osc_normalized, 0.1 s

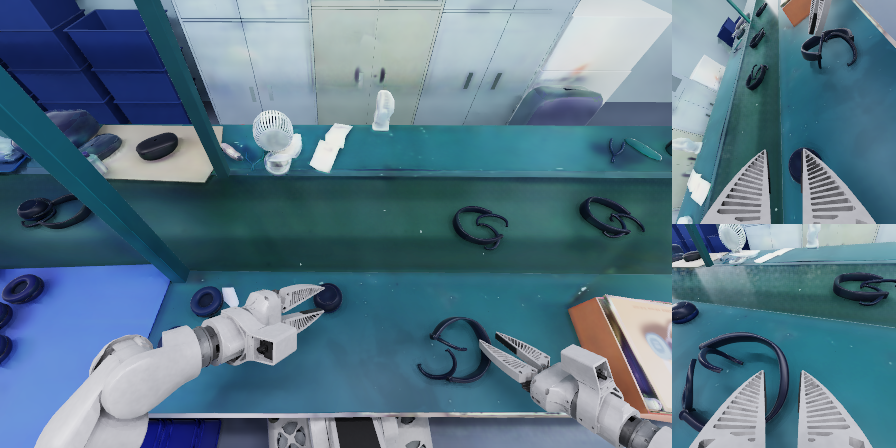R 141 -357 55, 74 21 -64, 16 -98 -14, 45. L 295 38 164, 35 -71 -61, -74 19 -65, 42. Base. Camera 80 44 744, 57 -13 -81, -22 -98 0

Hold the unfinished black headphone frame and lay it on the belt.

[0.015, 0.000, -0.023, 0.000, 0.000, 0.000, 0.25, 0.000, 0.000, 0.000, 0.000, 0.000, 0.000, 0.27, 0.000, 0.000, 0.000]
